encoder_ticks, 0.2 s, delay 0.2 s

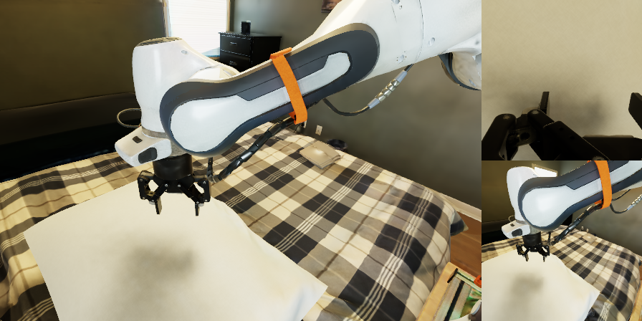R joints 18 29 23 -91 -13 117 -99, 555 403 389, 2 -1 -100, -61 -79 -1, 81. Camera 174 550 768, 65 -55 -52, -62 -78 5
2248,2376,2307,1017,1899,3383,927,81

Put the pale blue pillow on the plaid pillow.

2136,2161,2316,794,2000,3400,791,81
